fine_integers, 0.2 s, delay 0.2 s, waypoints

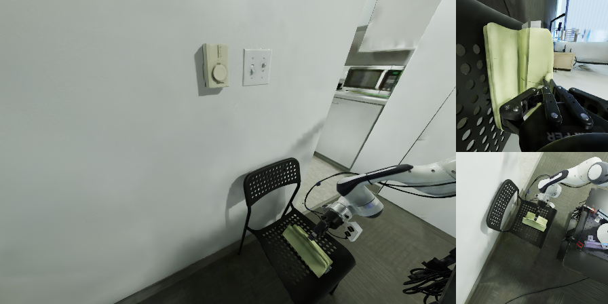R 488 30 -206, 1 94 -35, 0 35 94, 9. Camera 334 547 492, 76 -41 -51, -48 -88 -1
48759,3013,-20616,157,25794,17821,871

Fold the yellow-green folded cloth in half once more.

48911,3002,-20567,272,25712,17824,44
